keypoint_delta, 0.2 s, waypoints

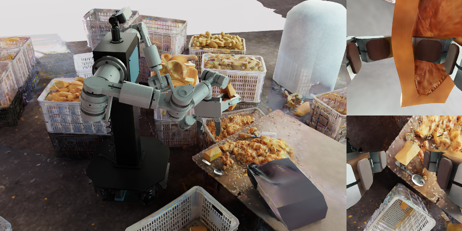R 224 1150 1498, 13 97 19, 96 -8 -27, 89. L 446 1103 1878, 77 -6 63, -60 24 76, 4. Camera 1675, 0 56 83, 100 0 0

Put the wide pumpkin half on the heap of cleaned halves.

R501501499503498501495501503 L487507493487547508485545520
